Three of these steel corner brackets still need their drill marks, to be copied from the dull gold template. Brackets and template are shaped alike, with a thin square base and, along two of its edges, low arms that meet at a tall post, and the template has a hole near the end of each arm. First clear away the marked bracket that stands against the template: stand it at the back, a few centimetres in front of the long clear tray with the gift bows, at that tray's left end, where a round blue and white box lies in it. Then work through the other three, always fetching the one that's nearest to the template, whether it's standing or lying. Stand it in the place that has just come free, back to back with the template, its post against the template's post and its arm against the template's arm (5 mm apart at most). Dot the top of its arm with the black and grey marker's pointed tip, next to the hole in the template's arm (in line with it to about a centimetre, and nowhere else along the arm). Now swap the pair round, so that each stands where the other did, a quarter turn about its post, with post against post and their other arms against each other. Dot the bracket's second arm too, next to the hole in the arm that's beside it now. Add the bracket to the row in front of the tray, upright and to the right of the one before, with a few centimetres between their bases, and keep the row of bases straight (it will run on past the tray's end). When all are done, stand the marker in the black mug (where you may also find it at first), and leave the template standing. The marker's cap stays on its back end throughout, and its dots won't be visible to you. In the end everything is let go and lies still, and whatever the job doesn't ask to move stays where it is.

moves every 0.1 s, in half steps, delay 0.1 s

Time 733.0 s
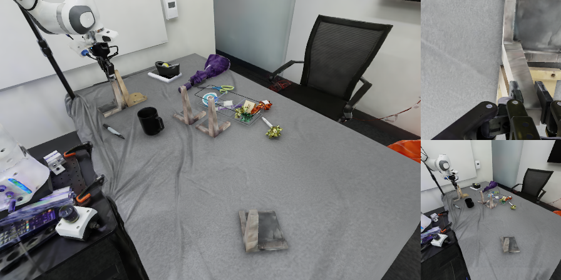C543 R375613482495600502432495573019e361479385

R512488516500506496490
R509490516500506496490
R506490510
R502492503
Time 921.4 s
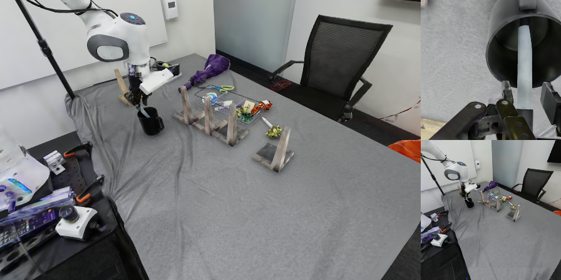C543 R420623438478596515446501416034e367477374

R494394494498502501522
R507370489497510502520
R521360485495518503510
R561382469489542504500
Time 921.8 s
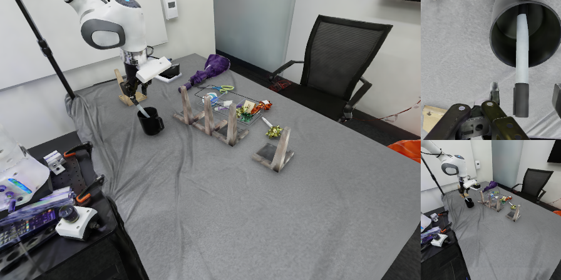C543 R421608438479597515444501417056e361474369

R596410458484562505500
R627450447479578508500
R644478445477586509500
R651492445475590510500
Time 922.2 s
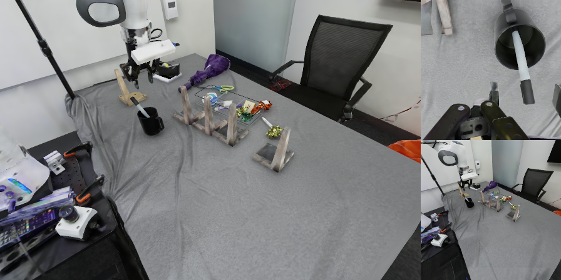C543 R436595430484598514420496440056e359473364

R657500448475592510500
R659494447477592509500
R661486446479590508500
R665484446481588507500
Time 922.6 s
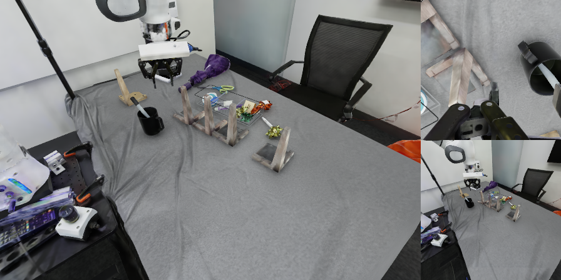C543 R458592420489599511402491483056e367475366

R669486448482588506500
R677502458481588504500
R682518466483586503500
R686538478484584505500
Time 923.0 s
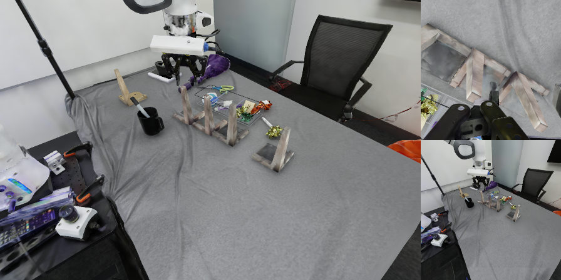C543 R481588412494599509404492527056e378481369

R689552483486580504500
R672580490486570504500
R652604495489560504500
R609626504491542505500
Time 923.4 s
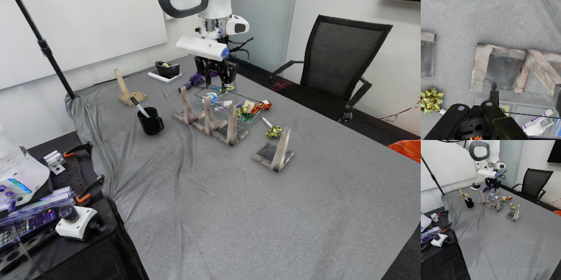C543 R504595407498600505420496560056e393492374

R575636510494528506500
R545616513498516504500
R531592514501510502500
R522556515501508502500
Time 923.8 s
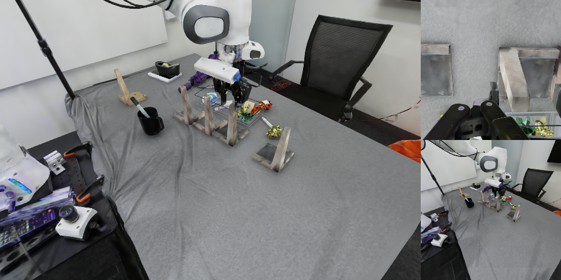C543 R511611407497600501427497568056e403503378

R517530513503506501500
R516516512
R514512513
R511514512
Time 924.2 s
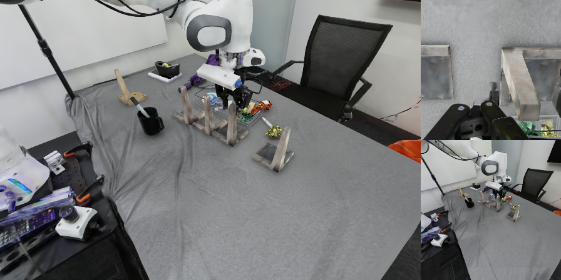C543 R512613407497600501427497569056e405506378

R509516511
R507518508
R506514503
R505510501
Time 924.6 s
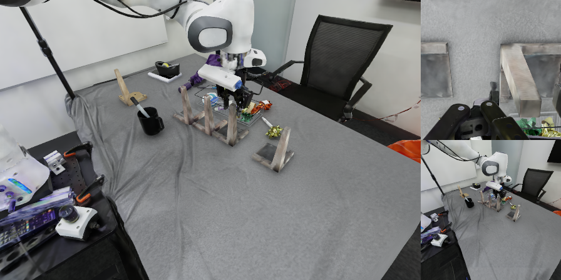C543 R513615409497600503429495570056e405507379

hold
hold
R497494499
R495494499
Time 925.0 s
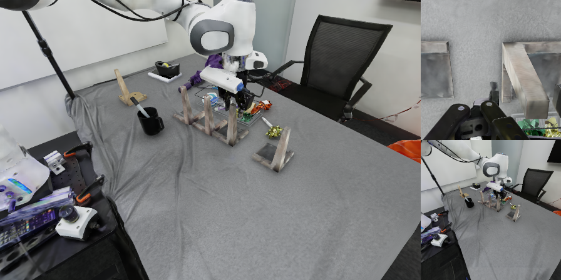C543 R514616409497600503429496570056e406508379

R493496500
R493498500
R493498500
R495496499
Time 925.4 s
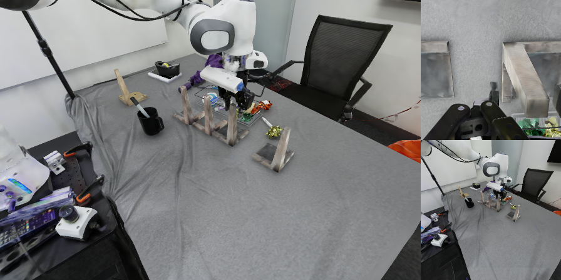C543 R514616409497600503429496570056e406508379

R495496499
R496496500
R496496500
R497496499
R496498498
R496498498
hold
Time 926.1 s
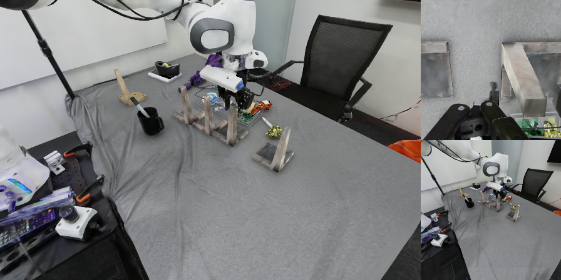C543 R514615409496600503429496570056e406508379

R497500499
R497502499
R497502499
R497502499500500500460
R497502499500500500460
R497500499500500500460
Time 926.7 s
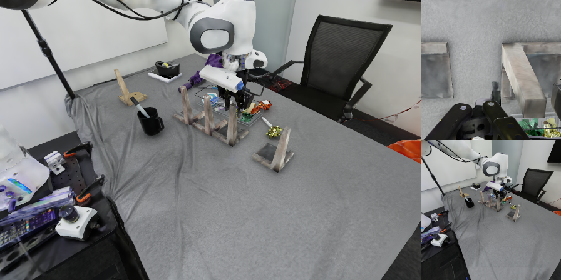C543 R513615408496600503429495570043e406508379

R500500500500500500460
R500500500500500500467
R501500502500500500477
R501500502500500500480
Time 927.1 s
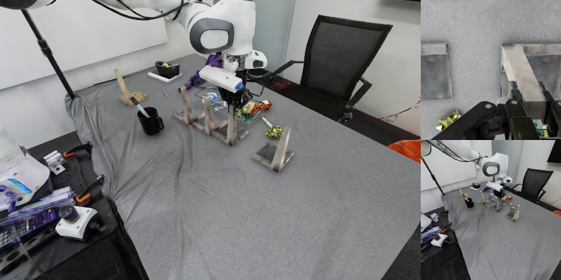C543 R513615408496600503429495570020e406508379

R501500502500500500480
R501500502500500500480
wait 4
R506490494
R512482489
R524478474500496500490
R538474462499492498490
R552476449499486498490
R562480443501482497490
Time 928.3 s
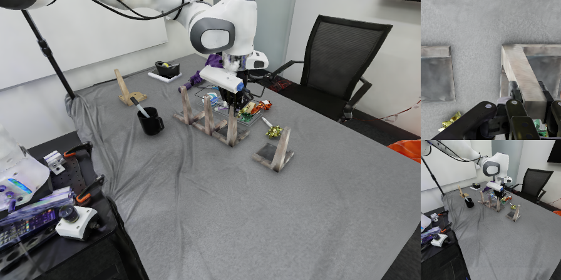C543 R514614405495600503429495570020e407508378

R561490453501482497490
R554500466501484497490
R545508481501488497490
R537510492501490497490
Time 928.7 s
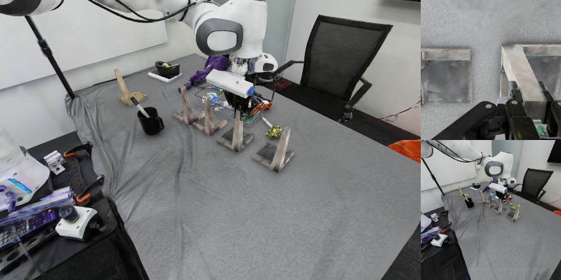C543 R519615398495600502426495567020e409510375

R531504498501490497490
R528500500501490497490
R525500499499492498490
R524500498499492498490
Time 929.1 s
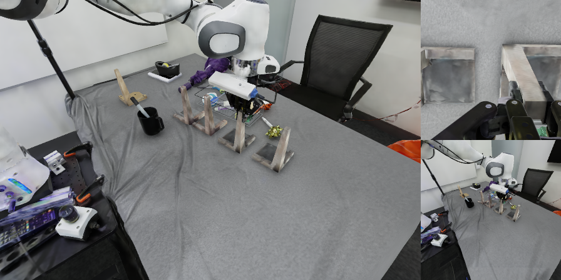C543 R520615398496600502425495566020e410512375

R524500498499492498490
R521500497499492498490
R521500497501494497490
R517500497
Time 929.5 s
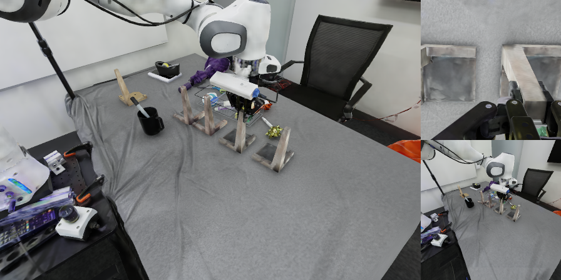C543 R521615398496600502424495565020e410513375

R515500498
R511500498
R508500498
R504500500
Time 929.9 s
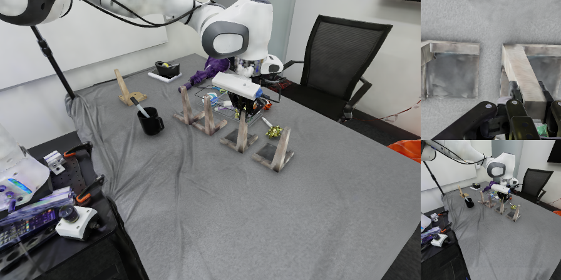C543 R523615398497600502423496564020e411514375

hold
hold
hold
hold
R497500499500500500536
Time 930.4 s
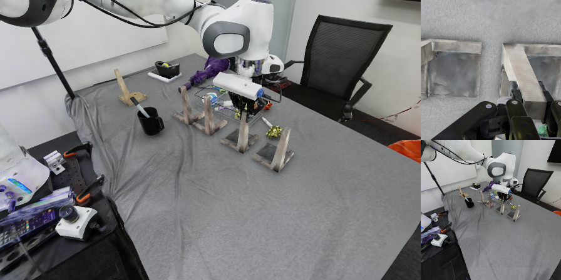C543 R523615398497600502423496564020e411514375

R497500499500500500536
R497500499500500500536
R497500499500500500527
R497502499498500501518
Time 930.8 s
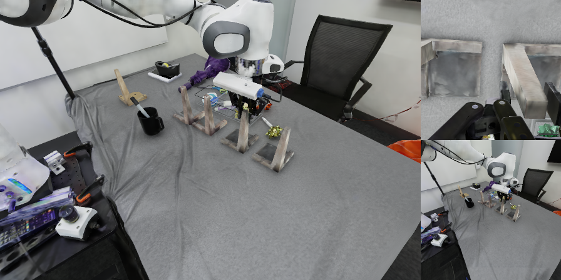C543 R523615398497600502423496564047e411514375

R497502499498500501509
hold
R497502502
R497502502
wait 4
R498488501
R498474501
R496436505
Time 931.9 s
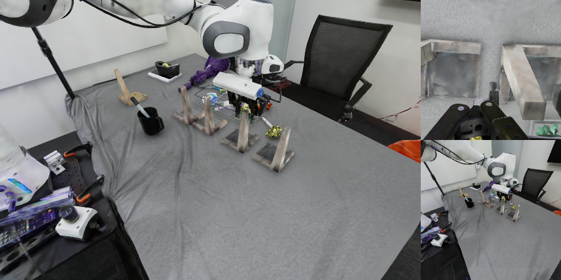C543 R523615398496600502423496563056e411514375

R492400509
R473374529
R455364547502506499500
R421388571500506500500
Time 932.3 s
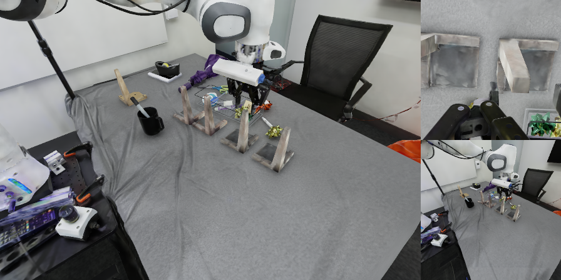C543 R522601401497600502422496563056e408509375

R391420586500508500500
R362476594498508501500
R347516595498508501500
R355556584500508500500
